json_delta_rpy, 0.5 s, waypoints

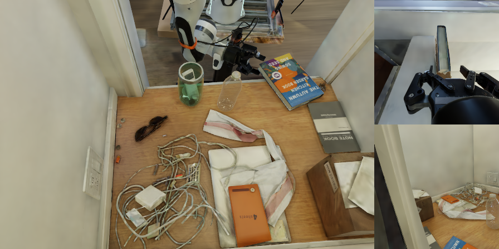R 310 164 25, 44 90 3, 0 -3 100, 85. Camera 1009 -83 815, -45 -5 -89, -10 100 0

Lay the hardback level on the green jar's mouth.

{"arm": {"position": {"x": 3.2, "y": 18.6, "z": -7.5}, "rotation": {"roll": -1.9, "pitch": 0.5, "yaw": 1.3}, "grip": 0.92}}
